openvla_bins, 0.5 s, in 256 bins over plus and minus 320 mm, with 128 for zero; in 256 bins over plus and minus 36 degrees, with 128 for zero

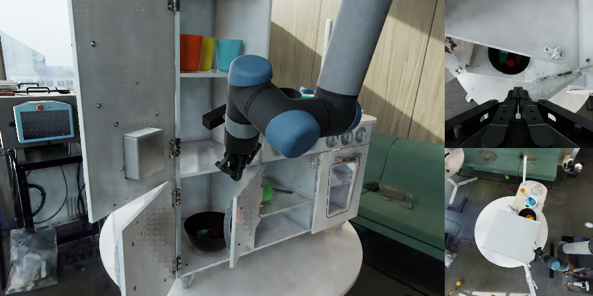R 35 62 739, -5 69 73, 75 -45 48, 1. Camera 638, 3 -96 -28

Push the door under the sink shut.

131 131 128 128 128 128 0
